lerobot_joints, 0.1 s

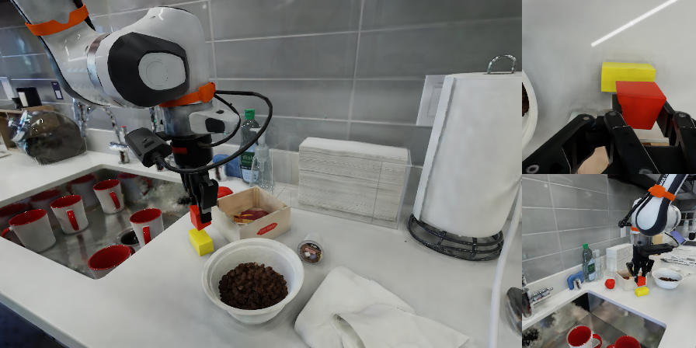R joints -9 -3 5 -157 0 154 22, 392 -33 77, 0 0 -100, 47 88 0, 35. Camera 54 -351 353, 81 43 -40, 46 -89 -3
{"j1.pos": -9.2, "j2.pos": -3.3, "j3.pos": 4.6, "j4.pos": -157.4, "j5.pos": 0.3, "j6.pos": 153.7, "j7.pos": 22.3, "grip.pos": 40}

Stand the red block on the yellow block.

{"j1.pos": -9.1, "j2.pos": -3.2, "j3.pos": 4.3, "j4.pos": -157.4, "j5.pos": 0.2, "j6.pos": 153.8, "j7.pos": 22.3, "grip.pos": 0}
